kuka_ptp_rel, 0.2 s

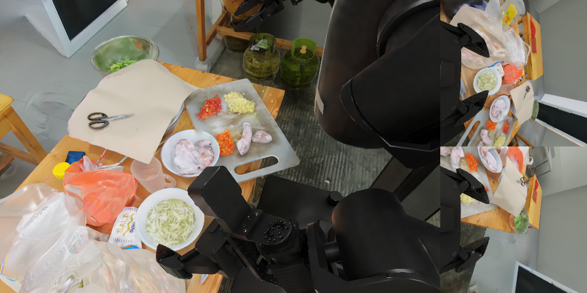R joints 18 -7 -27 -153 17 69 61, 380 -322 216, 78 26 -57, 30 -95 -2, 92. L joints 56 8 49 -161 27 50 -33, 265 340 211, 77 -21 -60, -27 -96 -1, 92. Camera 115 524 715, 21 -58 -78, -94 -34 0

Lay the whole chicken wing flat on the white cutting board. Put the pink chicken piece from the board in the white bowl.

R: PTP_REL {A1 0.51, A2 -0.63, A3 0.27, A4 0.01, A5 -0.14, A6 -0.31, A7 0.68}
L: PTP_REL {A1 -0.52, A2 0.95, A3 -0.51, A4 -0.58, A5 0.00, A6 1.70, A7 0.69}
